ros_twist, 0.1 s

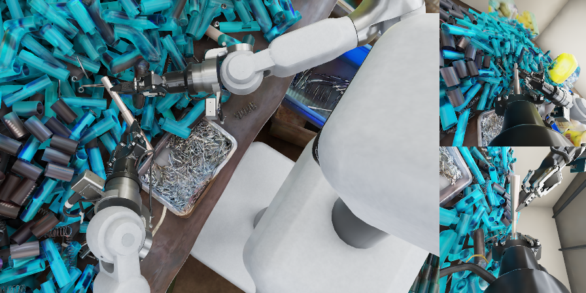R 510 -21 212, 78 60 -16, 7 18 98, 17. L 427 25 214, 50 -63 -59, -35 -77 54, 21. Camera 141 104 1095, 11 -16 -98, -84 -55 0

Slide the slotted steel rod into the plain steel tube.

right_twist: {linear: {x: -0.039, y: 0.020, z: 0.000}, angular: {x: 0.01, y: 0.02, z: 0.02}}
right_gripper: {position: 0.000}
left_twist: {linear: {x: 0.004, y: 0.003, z: -0.003}, angular: {x: 0.00, y: 0.00, z: 0.00}}
left_gripper: {position: 0.000}
